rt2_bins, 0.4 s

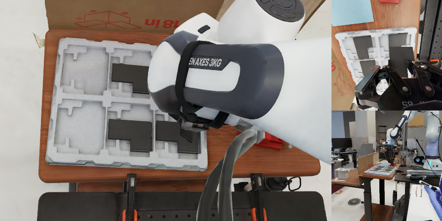R 456 14 120, 0 13 -99, -99 15 1, 43. Camera 148 200 851, 38 -19 -91, -9 -98 16

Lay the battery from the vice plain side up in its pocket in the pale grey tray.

0 130 175 123 92 134 130 246
